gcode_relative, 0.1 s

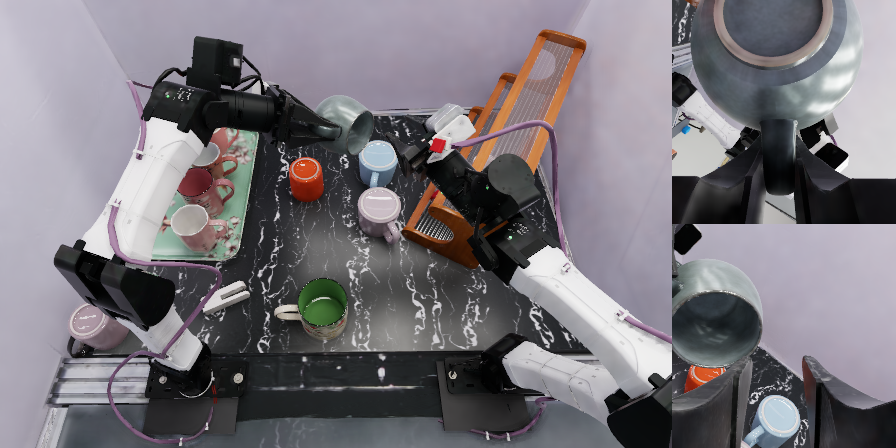R 323 -91 393, 77 60 22, 51 -78 37, 39. L 322 33 393, 21 -89 -40, 50 -25 83, 16. Camera -126 17 852, 51 0 -86, -1 -100 -1

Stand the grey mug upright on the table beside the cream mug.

T1 G91 G1 X0.0 Y0.0 Z0.0 A0.0 B0.0 C0.0 S40.3
T2 G91 G1 X0.6 Y-0.3 Z-0.5 A-0.1 B0.2 C0.1 S0.0
